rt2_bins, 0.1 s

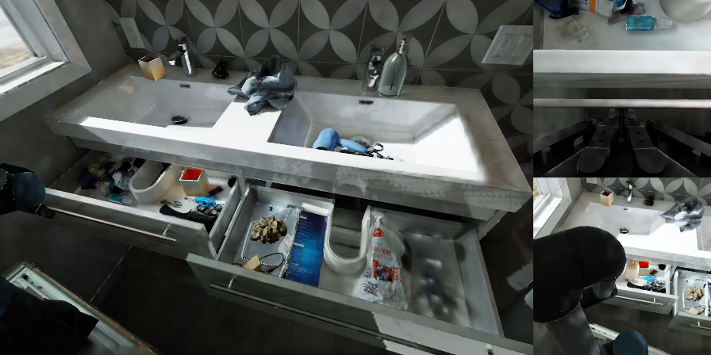R 267 311 -119, 28 0 -96, 0 -100 0, 1. Camera 18 -502 480, 66 25 -71, 29 -95 -6

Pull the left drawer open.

0 145 128 128 128 125 129 255
